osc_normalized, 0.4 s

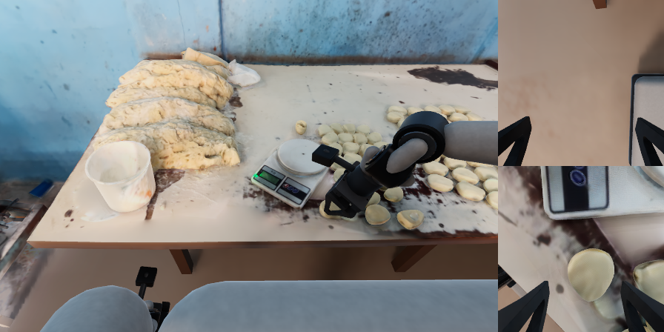R 394 -142 52, 19 24 -95, 76 -65 -1, 61. L 238 339 -227, 32 22 -92, -1 -97 -24, 89. Base. Camera 62 60 515, 70 -1 -72, -1 -100 0

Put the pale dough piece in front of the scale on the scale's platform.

[0.026, -0.016, -0.004, -0.012, -0.016, -0.002, -0.39, 0.000, 0.000, 0.000, 0.000, 0.000, 0.000, -0.99, 0.000, 0.000, 0.000]
